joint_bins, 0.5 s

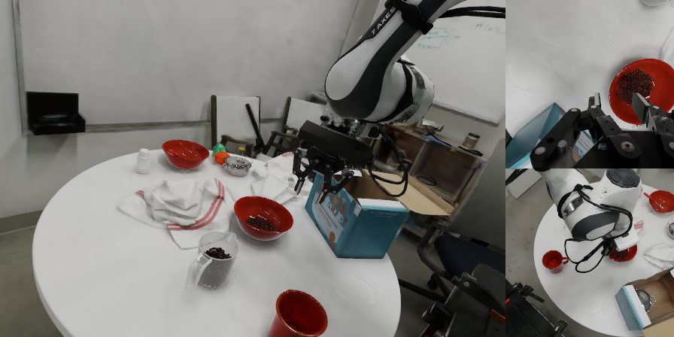R joints 5 27 -11 -133 20 162 47, 521 -70 179, 6 3 -100, 94 34 6, 42. Camera 247 497 485, 57 -71 -41, -69 -69 24

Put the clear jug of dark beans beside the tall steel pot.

167 138 122 128 141 141 189 128
